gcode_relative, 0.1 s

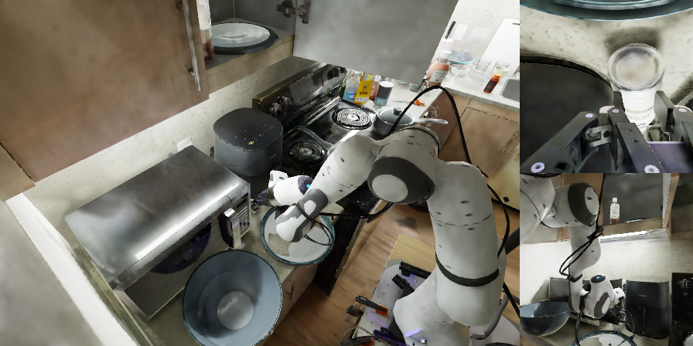R 687 -23 61, 67 -3 -74, 4 100 -1, 34. Camera 235 532 930, 43 -57 -70, -80 -60 0

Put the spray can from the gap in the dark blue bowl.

G91 G1 X-5.8 Y-0.3 Z-0.3 A0.1 B0.4 C0.0 S34.2
